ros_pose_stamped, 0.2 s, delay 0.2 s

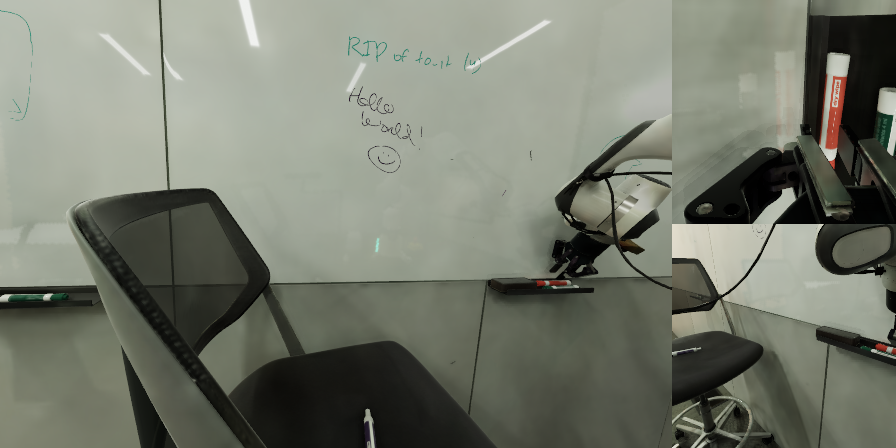R 625 -397 154, 52 -10 -85, -83 16 -53, 26. Camera 109 568 403, 92 -36 -15, -36 -93 5
pose: {position: {x: 0.6248, y: -0.3973, z: 0.1540}, orientation: {x: -0.613, y: 0.740, z: -0.214, w: 0.176}}
gripper: {position: 0.0263}

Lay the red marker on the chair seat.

pose: {position: {x: 0.6331, y: -0.4029, z: 0.1321}, orientation: {x: -0.612, y: 0.740, z: -0.217, w: 0.177}}
gripper: {position: 0.0262}
